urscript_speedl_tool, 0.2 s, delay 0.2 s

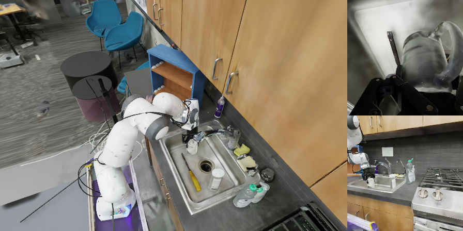R 130 1051 697, 5 92 -40, 98 4 21, 71. Camera 1160, 0 73 68, 100 0 0

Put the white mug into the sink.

speedl(in_tool([0.002, 0.003, 0.001, -0.03, 0.00, 0.01]), a=5)
rq_move(163)
